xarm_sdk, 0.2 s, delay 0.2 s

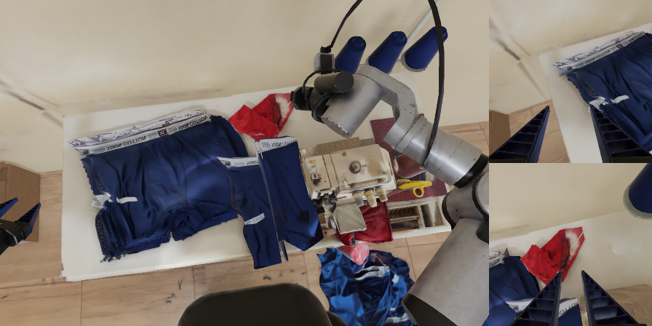R 550 -240 205, 52 9 -85, -12 -98 -18, 29. L 368 476 223, 74 -27 -62, -34 -94 0, 58. Camera 189 -27 978, 26 -4 -96, -14 -99 0
right.set_servo_cartesian([549.5, -240.1, 205.2, -168.3, -30.1, -12.9])
right.set_gripper_position(241)
left.set_servo_cartesian([367.7, 476.2, 222.5, 179.6, -52.0, -19.5])
left.set_gripper_position(474)

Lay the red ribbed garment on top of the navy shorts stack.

right.set_servo_cartesian([505.1, -264.0, 286.9, -173.2, -40.8, 3.6])
right.set_gripper_position(363)
